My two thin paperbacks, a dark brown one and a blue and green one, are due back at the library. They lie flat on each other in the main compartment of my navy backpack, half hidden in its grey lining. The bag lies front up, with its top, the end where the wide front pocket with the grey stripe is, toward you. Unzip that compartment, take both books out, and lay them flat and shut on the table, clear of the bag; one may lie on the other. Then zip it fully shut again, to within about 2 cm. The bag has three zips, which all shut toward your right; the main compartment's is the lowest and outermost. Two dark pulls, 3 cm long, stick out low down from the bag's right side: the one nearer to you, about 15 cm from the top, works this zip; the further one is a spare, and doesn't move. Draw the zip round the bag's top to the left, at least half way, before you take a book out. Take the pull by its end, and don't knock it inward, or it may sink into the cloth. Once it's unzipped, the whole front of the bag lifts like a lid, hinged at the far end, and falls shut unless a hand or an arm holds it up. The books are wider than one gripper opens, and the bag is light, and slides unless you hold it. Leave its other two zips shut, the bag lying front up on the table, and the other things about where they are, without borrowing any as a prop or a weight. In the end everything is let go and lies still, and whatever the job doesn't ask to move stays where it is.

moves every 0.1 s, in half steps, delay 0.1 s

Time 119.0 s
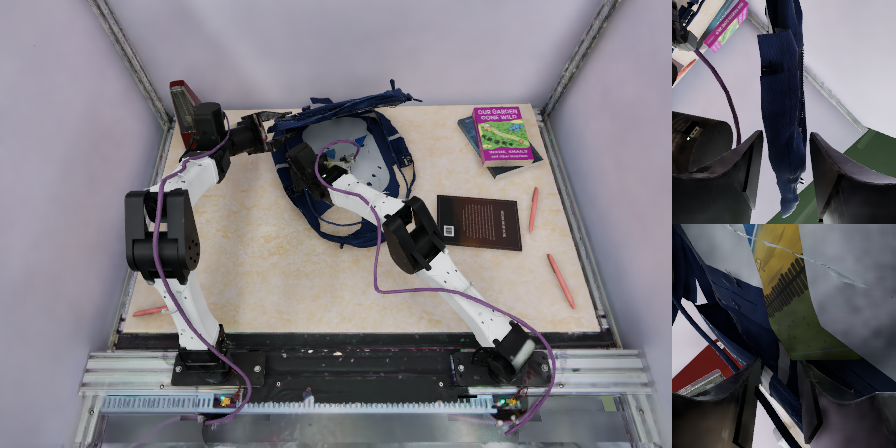C561 R462734423479563574509577437031 L466681416576527560474429565040

R578498536498520488500
R572498535500518487500
R568498535501518488500 L496502500
R567498533501518488500 L494502501
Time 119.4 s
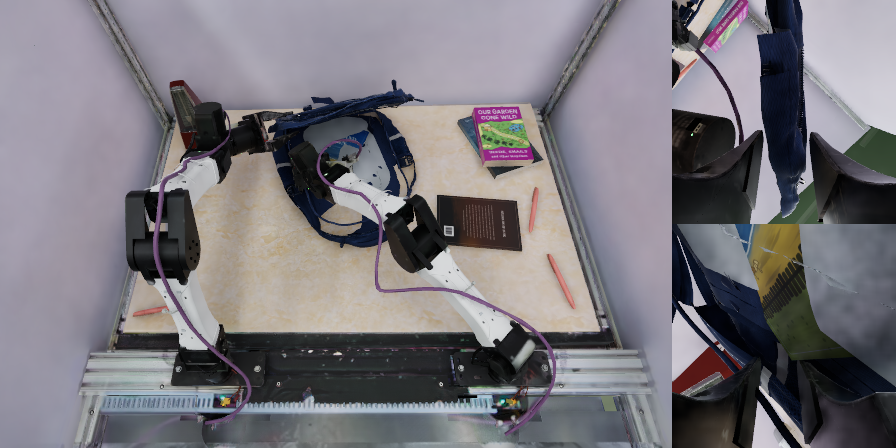C561 R463734424479564574508576436031 L467681416576526560474428565040

R565498534501518488500 L494502501
R572498535500518487500 L496502500
R578496536501520488500 L496502500
R583496538501520488500 L496502500
R588496540501520488500 L496502500
R582494541502520487500 L496502500
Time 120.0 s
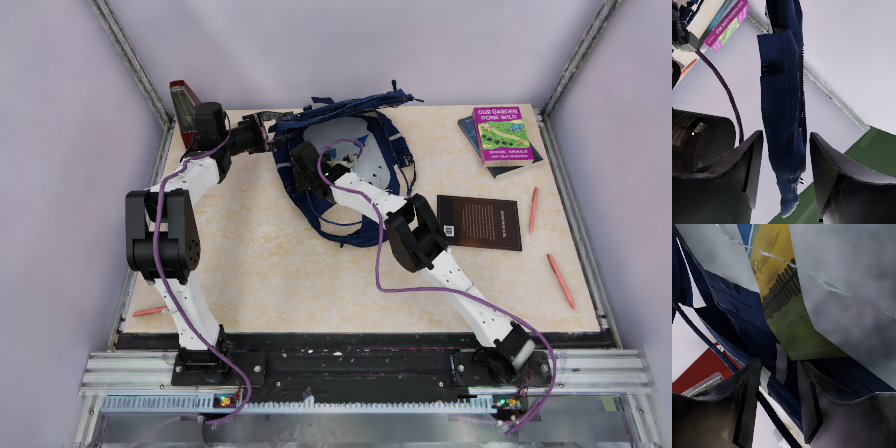C561 R464734423479565573508576435031 L467681416576526560474428565040

R584494544502522487500 L496502500
R588494547504522487500 L496502500
R588494547504522487500 L496502500
R593494549504524487500 L496502500
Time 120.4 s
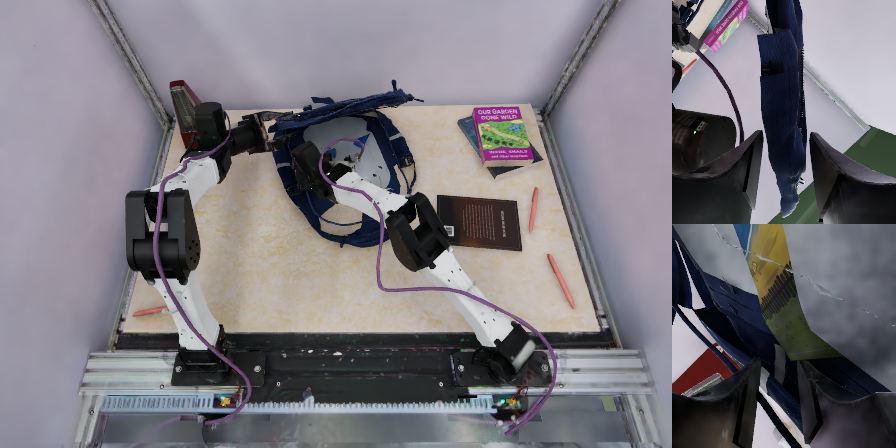C561 R465734423479565573508575435031 L467681416576526560474428565040

R597494551504524487500 L496502500
R594494550504524487500 L496502500
R592494551504524487500 L496502502
R590494552504524487500 L496502502
